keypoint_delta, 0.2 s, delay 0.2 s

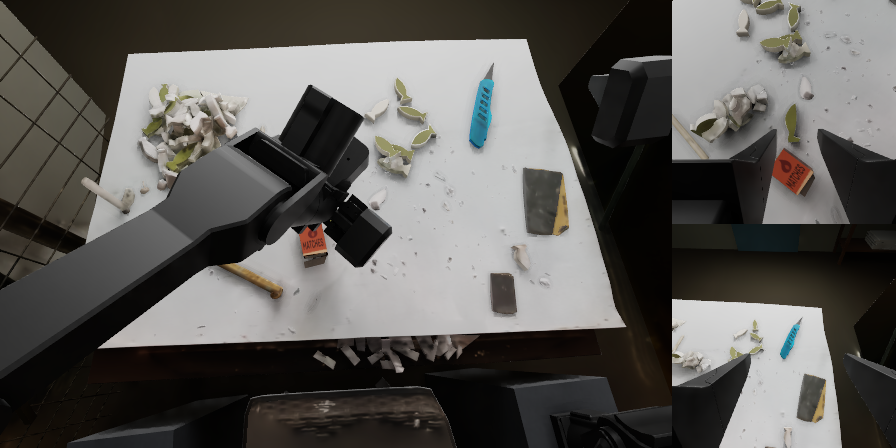R 296 262 244, -10 63 77, 99 -1 14, 86. L 9 459 206, 32 87 38, 74 2 -67, 36. Camera 559, 2 94 35, 100 -2 0

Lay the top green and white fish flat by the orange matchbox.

done
